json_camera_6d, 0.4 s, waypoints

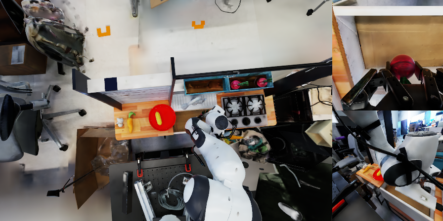R 262 43 1058, -1 -5 100, -100 10 -1, 51. Camera 1143, 0 -9 -100
{"arm": {"position": [0.262, 0.043, 1.058], "rotation": [0.097, 0.994, 0.055, -0.995, 0.098, -0.010], "gripper": 0.051}}

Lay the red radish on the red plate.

{"arm": {"position": [0.226, 0.047, 0.948], "rotation": [0.070, 0.997, 0.042, -0.997, 0.071, -0.027], "gripper": 0.010}}
